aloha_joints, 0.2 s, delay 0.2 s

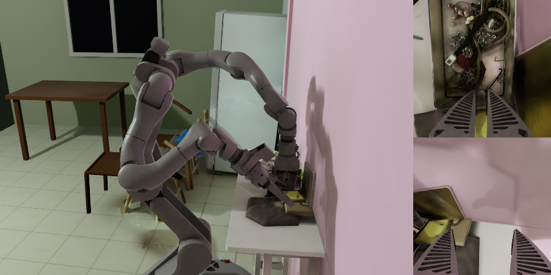R joints -96 -25 31 -151 74 -76 -34, 324 -314 142, 77 3 -63, 3 -100 -2, 119. L joints -30 -10 130 -65 119 -39 44, 376 -80 26, 6 -1 -100, 96 -26 6, 22. Base. Camera 27 -1571 821, 0 94 -34, 100 -1 0
[-0.525, -0.182, 2.272, -1.139, 2.077, -0.686, 0.766, 0.18, -1.669, -0.441, 0.549, -2.629, 1.287, -1.329, -0.590, 0.99, 0.000, 0.000, 0.000]

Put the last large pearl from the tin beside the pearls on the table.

[-0.517, -0.173, 2.261, -1.146, 2.090, -0.697, 0.764, 0.11, -1.669, -0.441, 0.549, -2.629, 1.287, -1.329, -0.590, 0.99, 0.000, 0.000, 0.000]
